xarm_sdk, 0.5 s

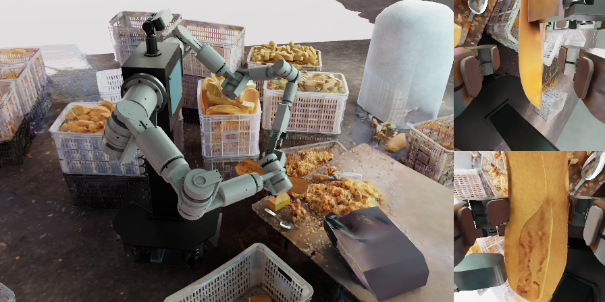R 543 -79 563, 14 68 -72, -28 -67 -69, 56. L 492 -38 600, -22 -68 -70, -19 -67 72, 102. Camera 456 -1499 1675, -9 82 -56, 99 10 0
right.set_servo_cartesian([543.0, -79.2, 563.5, -136.0, 5.7, -17.5])
right.set_gripper_position(468)
left.set_servo_cartesian([491.6, -38.2, 599.6, 134.3, 1.1, -16.7])
left.set_gripper_position(850)

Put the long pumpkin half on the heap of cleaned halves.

right.set_servo_cartesian([543.0, -79.2, 563.5, -136.0, 5.6, -17.4])
right.set_gripper_position(254)
left.set_servo_cartesian([489.6, -45.2, 592.7, 133.8, 1.1, -17.0])
left.set_gripper_position(802)
